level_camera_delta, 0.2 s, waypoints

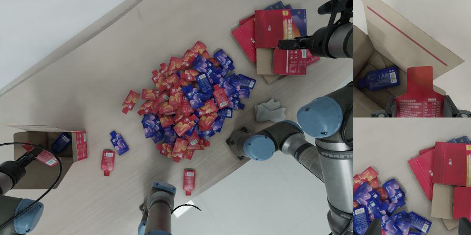R 384 560 281, -6 89 45, 99 0 13, 88. L -552 682 -96, -14 91 40, 81 -13 57, 55. Camera 999, 0 100 5, 100 0 0

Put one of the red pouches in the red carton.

R500500500500500500500 L497508501500500500469
